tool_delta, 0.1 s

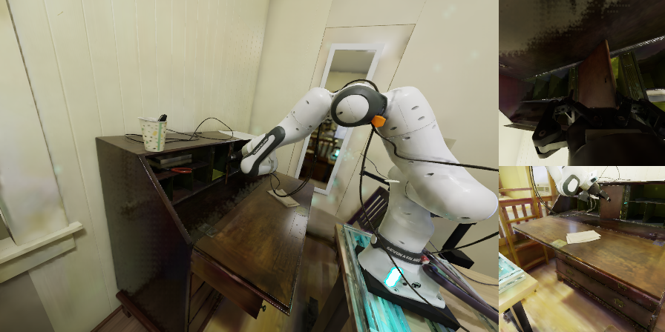R -54 304 901, -49 60 63, -79 -1 -61, 88. Camera 435, 5 32 94, 99 -17 0

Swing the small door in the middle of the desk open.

R507459473502499500500
